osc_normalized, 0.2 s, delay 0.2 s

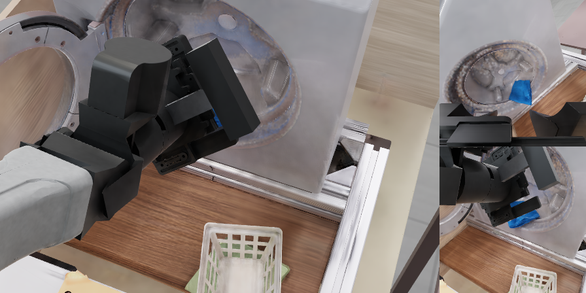R 345 3 226, 88 -6 -48, -40 -63 -66, 74. Camera -67 -212 781, 55 20 -81, 34 -94 0

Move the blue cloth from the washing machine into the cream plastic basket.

[0.015, 0.000, -0.064, 0.063, -0.020, -0.048, -1.00]
